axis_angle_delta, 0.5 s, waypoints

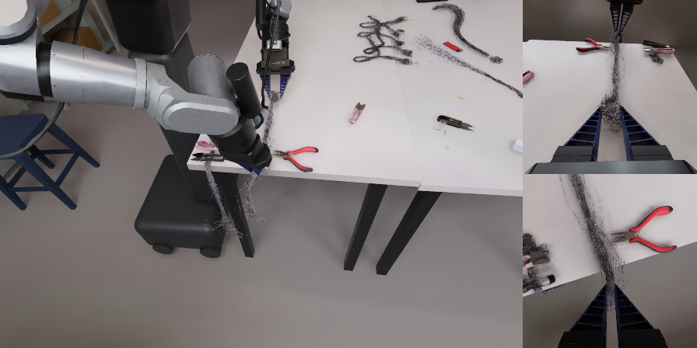R 245 -333 26, 11 33 -94, 94 -33 0, 14. L 266 -16 28, 4 -85 -53, -100 -4 0, 34. Camera 365 -774 552, -15 63 -76, 99 12 -10

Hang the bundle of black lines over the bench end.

right position: 0.0 0.2 -1.0; gripper: 1.0
left position: 0.1 0.0 -0.4; rotation: -0.52 -0.65 -0.55 0.1; gripper: 2.9
